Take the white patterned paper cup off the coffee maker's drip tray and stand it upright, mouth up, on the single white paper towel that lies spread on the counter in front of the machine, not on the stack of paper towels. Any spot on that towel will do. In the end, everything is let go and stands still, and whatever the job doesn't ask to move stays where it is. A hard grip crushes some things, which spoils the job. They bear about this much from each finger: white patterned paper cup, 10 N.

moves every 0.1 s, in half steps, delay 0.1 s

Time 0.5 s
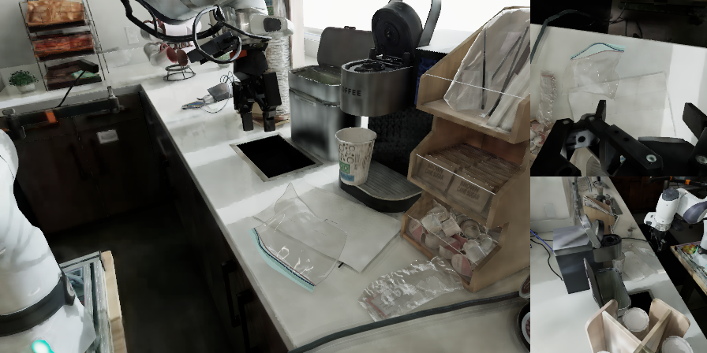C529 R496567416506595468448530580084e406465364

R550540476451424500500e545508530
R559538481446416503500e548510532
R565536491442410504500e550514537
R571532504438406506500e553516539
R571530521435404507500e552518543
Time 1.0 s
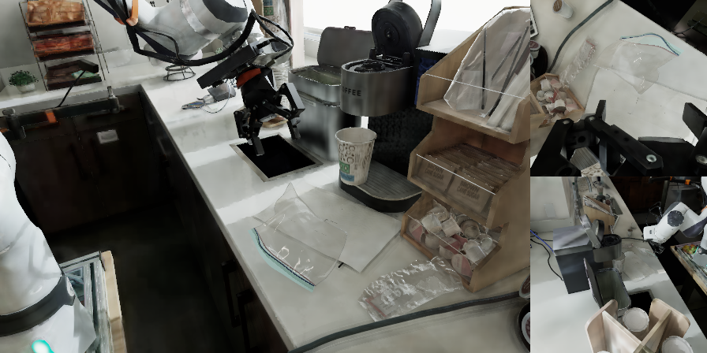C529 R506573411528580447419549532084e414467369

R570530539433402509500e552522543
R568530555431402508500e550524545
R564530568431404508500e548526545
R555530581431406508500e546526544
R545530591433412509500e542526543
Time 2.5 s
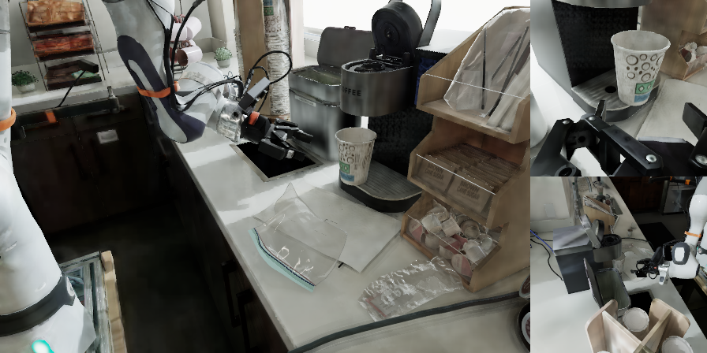C529 R525588444590535474471501404084e432478387

R500494508
R500496508
R500496508
R498496508
R499496506
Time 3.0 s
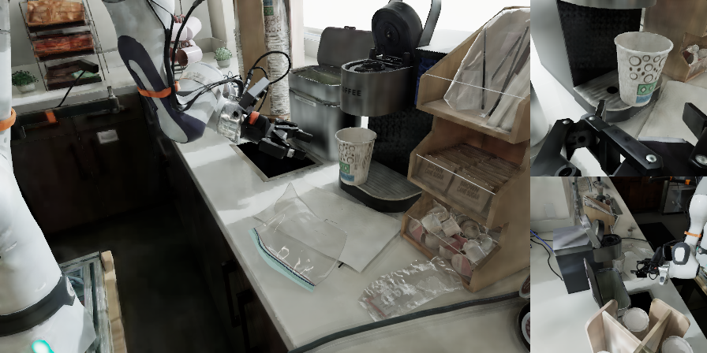C529 R525588445590534474473500404084e432478387

R499498504
hold
hold
hold
R528506491
R557514483
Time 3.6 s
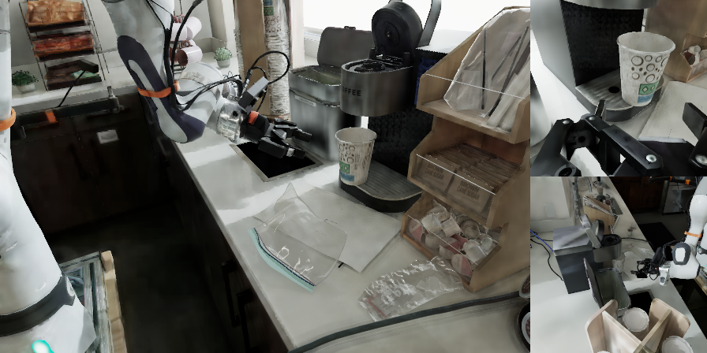C529 R525588446591534475474500404084e433478387

R572520478
R588528471
R589530473
R582528478
R560524486
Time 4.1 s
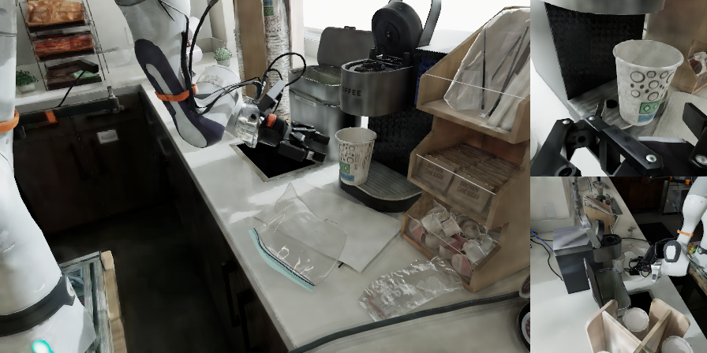C529 R537589441591533475474500403084e436480387

R551520490
R544516493
R542514492
R538514492
R530514494
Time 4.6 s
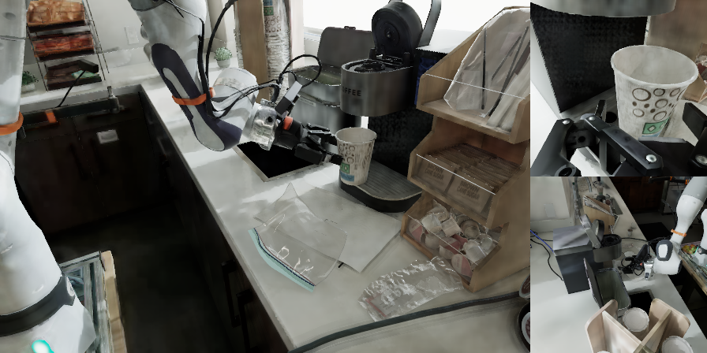C529 R545590439591533475474500403084e440482386

R526512493
R524510493
R525510489
R525508487
R523510486
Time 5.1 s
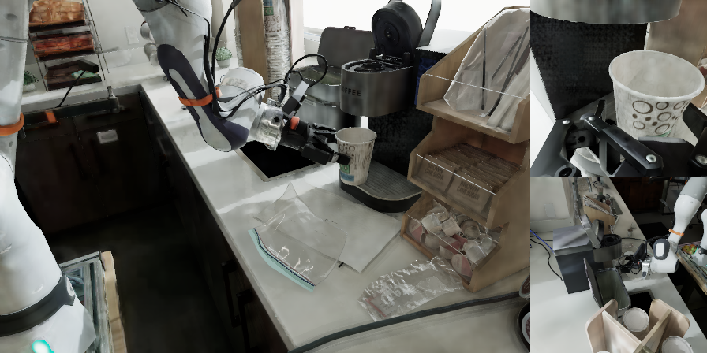C529 R549590438591533475474500403084e442483386

R518510489
R513510495
R511512496
R509512498
R509512498
R509512498
R509510498
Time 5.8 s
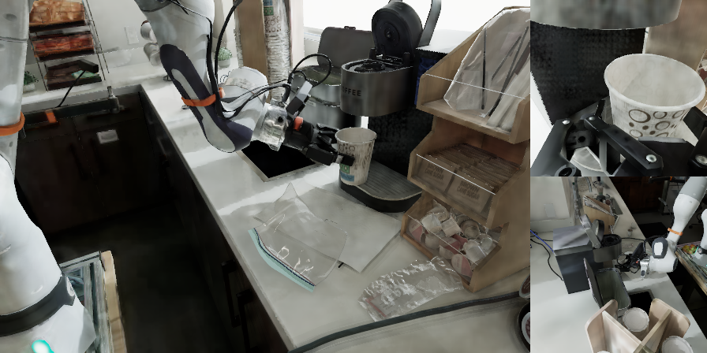C529 R550590436591534475474500403084e442483385

R506508499
R504504501
hold
hold
hold
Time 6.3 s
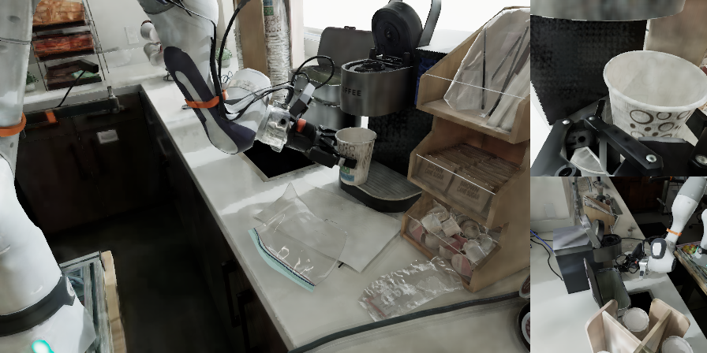C529 R552591436591534475474500404084e443483386

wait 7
R496498499500500500490
R496498499500500500490
R496498499500500500492
R496498499
R494490499
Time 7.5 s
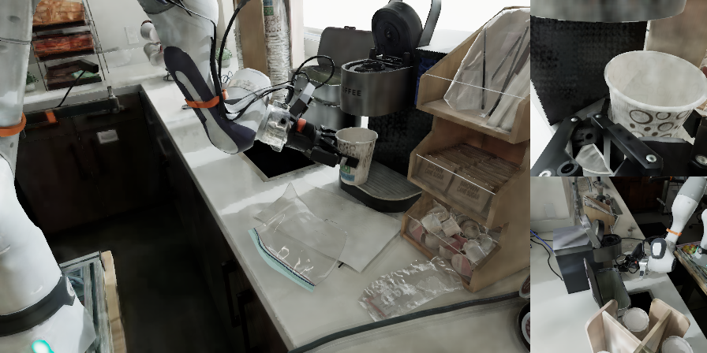C529 R552591436591534475474500404074e443483385

R493482496
R489472494
R484466491
R484472489
R484482487
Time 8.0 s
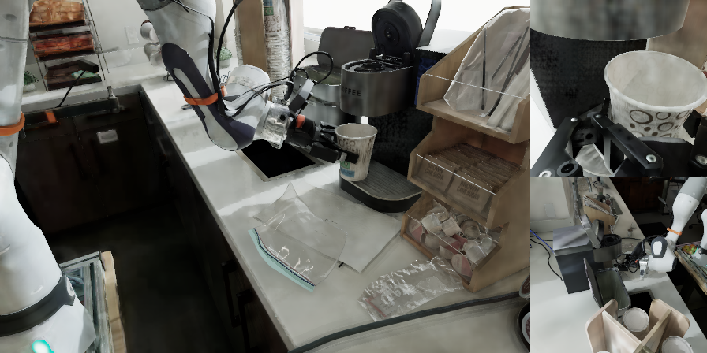C529 R551588437591534476475500403074e442482385

R485492485
R487498485
R488500487
R492498490
R495496493
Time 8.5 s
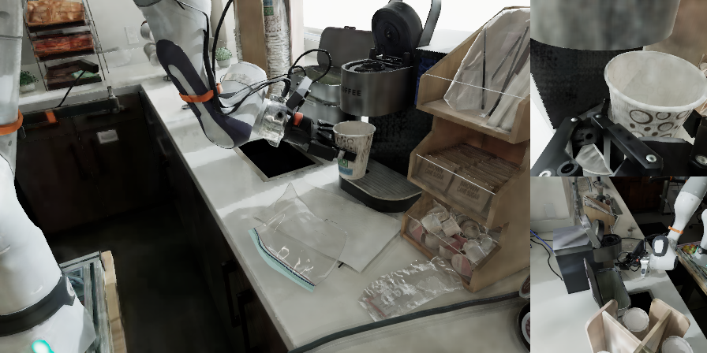C529 R550587436591534476474500403074e441481384

R497496495
hold
hold
hold
hold
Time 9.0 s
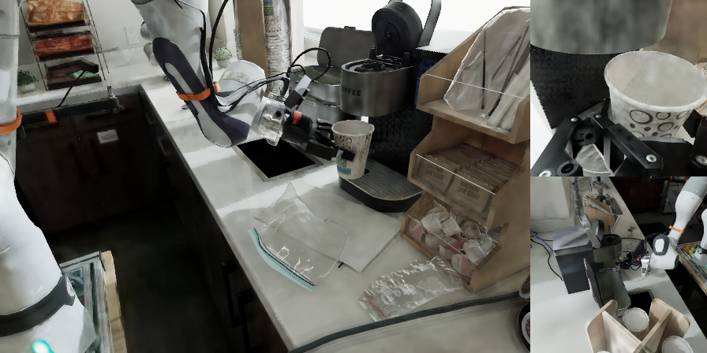C529 R549586435591534475474500404074e439480383

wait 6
R479502494
R457502483
R432504472
R414500462
R420496461
R417498458503502495500
R417500456502504492500
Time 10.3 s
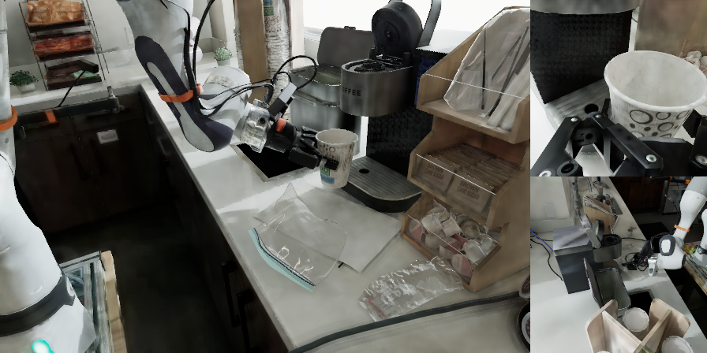C529 R538590432590537476475498403074e435477382

R424500460502504492500
R433506466502504490500
R446510473502504490500
R458512477502504490500
R471506484502504490500
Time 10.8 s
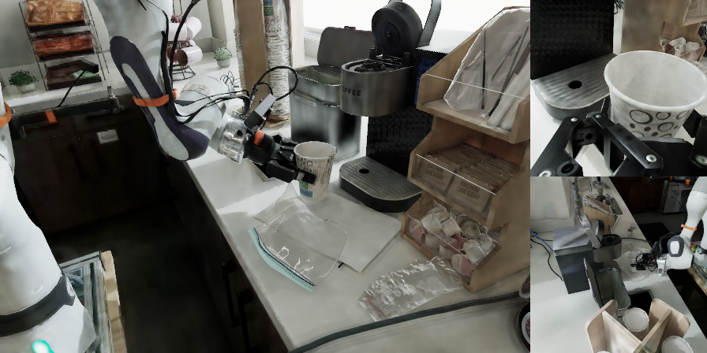C529 R526594426589538476475498403074e431474380

R482506490502502490500
R489506496502502490500
R492506498502502490500
R494508501502502490500
R497506504502502490500
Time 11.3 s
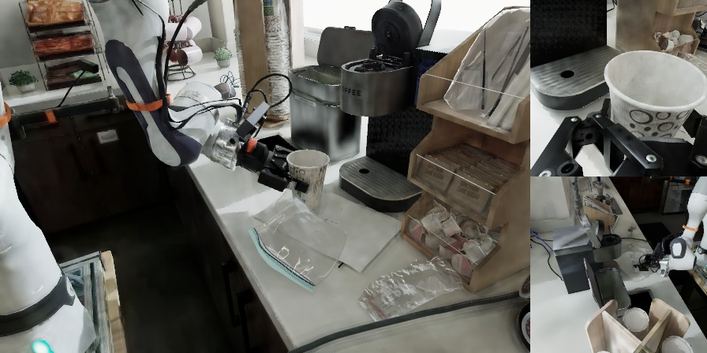C529 R523597423589538475474498403074e430474381

R499508504502500490500
R501510506502500490500
R503510507502500488500
R505506507502500488500
R504502509502500488500
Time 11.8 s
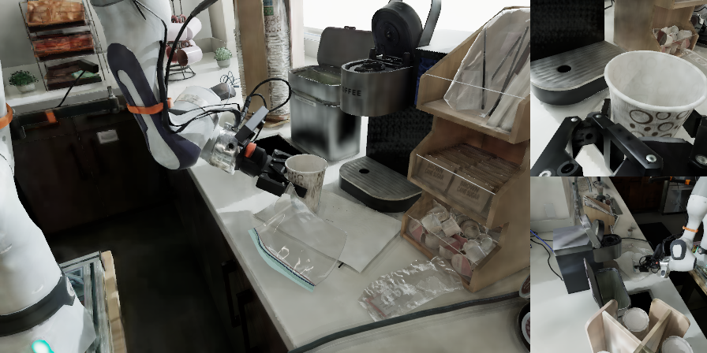C529 R522599423589538475473498404074e432475381

R506502509502500490500
R506500509502498490500
R506500509502498490500
R506500509502498490500
R504502509502500492500
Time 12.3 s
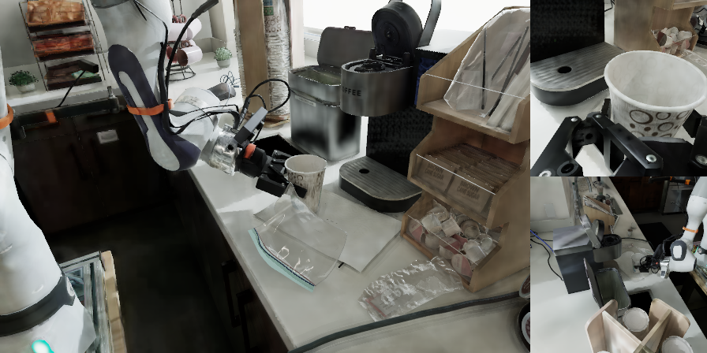C529 R522600423590537475473499404074e432476382

R505502507
R505502507
R505500505
R506500501
hold
